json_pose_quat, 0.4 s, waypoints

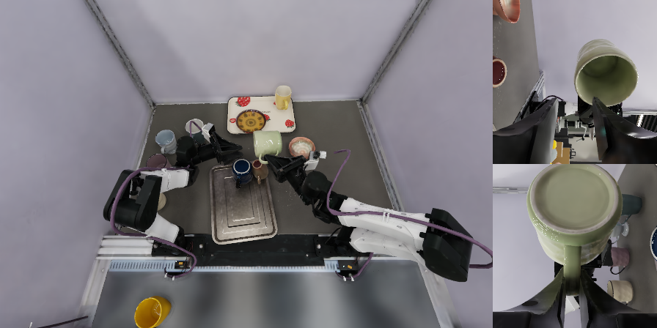R 246 -37 253, 88 48 -1, -1 0 -100, 14. L 307 72 208, 39 -92 -2, 3 -1 100, 39. Camera -108 18 852, 48 3 -88, 0 -100 -4
{"right": {"position": [0.246, -0.037, 0.253], "rotation": [0.604, -0.611, 0.364, -0.359], "gripper": 0.014}, "left": {"position": [0.307, 0.072, 0.208], "rotation": [0.689, 0.697, 0.149, 0.129], "gripper": 0.039}}

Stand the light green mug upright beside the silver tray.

{"right": {"position": [0.246, -0.037, 0.251], "rotation": [0.601, -0.615, 0.364, -0.359], "gripper": 0.000}, "left": {"position": [0.304, -0.004, 0.206], "rotation": [0.684, 0.695, 0.162, 0.152], "gripper": 0.040}}
